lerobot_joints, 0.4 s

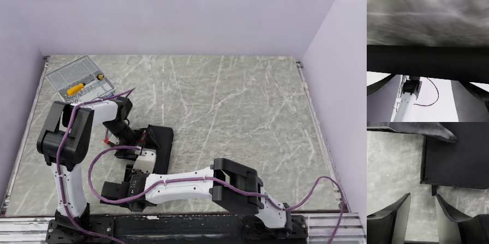R joints 83 125 92 -44 42 87, 142 138 43, 68 8 -72, -8 -98 -19, 34. L joints -17 114 65 -51 35 -82, 250 97 35, -29 -51 -81, 92 -40 -8, 70. Camera -167 25 960, 51 -4 -86, -2 -100 4
{"right_j1.pos": 83.3, "right_j2.pos": 124.8, "right_j3.pos": 91.7, "right_j4.pos": -44.3, "right_j5.pos": 41.9, "right_j6.pos": 86.9, "right_grip.pos": 38, "left_j1.pos": -16.8, "left_j2.pos": 114.1, "left_j3.pos": 65.5, "left_j4.pos": -50.8, "left_j5.pos": 34.6, "left_j6.pos": -81.9, "left_grip.pos": 79}

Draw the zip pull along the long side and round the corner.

{"right_j1.pos": 83.6, "right_j2.pos": 126.2, "right_j3.pos": 92.0, "right_j4.pos": -45.6, "right_j5.pos": 42.5, "right_j6.pos": 87.7, "right_grip.pos": 39, "left_j1.pos": -16.8, "left_j2.pos": 116.6, "left_j3.pos": 64.3, "left_j4.pos": -50.2, "left_j5.pos": 29.7, "left_j6.pos": -82.8, "left_grip.pos": 79}
